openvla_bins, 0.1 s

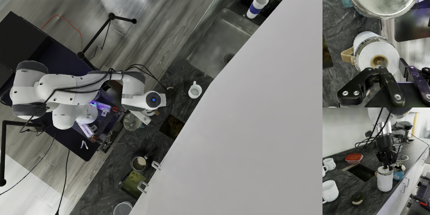R -95 -31 1190, -18 0 98, -74 -66 -14, 32. Camera 1327, -1 -16 -99

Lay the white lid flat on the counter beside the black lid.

128 128 128 127 129 128 0
